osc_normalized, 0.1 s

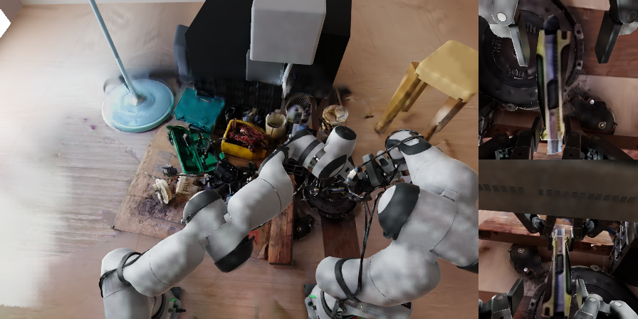R 379 -404 185, -2 74 -67, 100 2 -2, 65. L 390 -320 164, -8 1 -100, -100 1 8, 30. Camera -101 10 1187, 54 0 -84, -2 -100 -1

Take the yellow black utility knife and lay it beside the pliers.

[0.001, 0.008, -0.008, 0.000, 0.000, 0.000, -0.44, 0.000, 0.000, 0.000, 0.000, 0.000, 0.000, 1.00]
